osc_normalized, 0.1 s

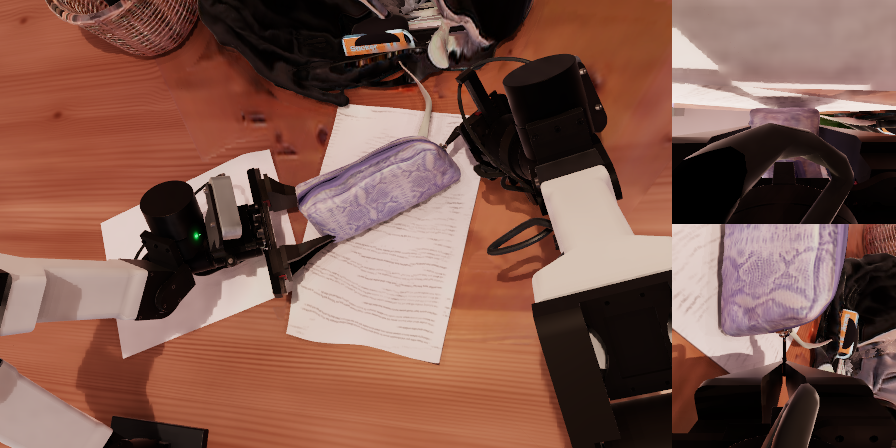R 417 -86 46, 42 66 -62, 58 32 75, 2. L 320 84 31, 33 -87 -37, 93 37 -4, 54. Camera 150 -250 744, 20 40 -89, 9 -92 -39

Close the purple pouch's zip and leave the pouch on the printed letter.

[0.000, 0.000, 0.000, -0.023, -0.015, 0.014, 1.00, 0.003, 0.001, -0.011, -0.006, -0.008, -0.002, 0.71]
